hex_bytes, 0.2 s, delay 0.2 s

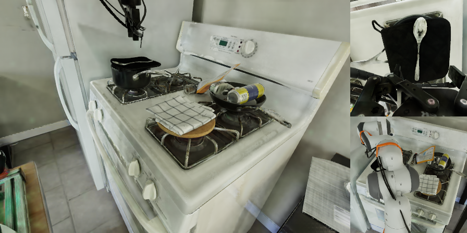R -161 111 741, 0 100 0, -40 0 92, 88. Camera 332, 3 53 85, 100 -5 0

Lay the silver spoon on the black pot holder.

done
